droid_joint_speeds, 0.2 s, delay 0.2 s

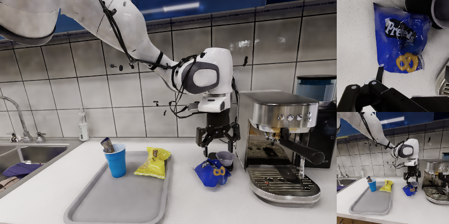R joints 6 44 -48 -102 39 128 97, 531 -376 115, -1 -1 -100, 38 -92 1, 87. Camera -3 -337 414, 94 22 -25, 21 -97 -7

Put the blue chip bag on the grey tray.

[-0.08, 0.15, 0.12, 0.05, 0.09, 0.12, -0.06, 0.00]
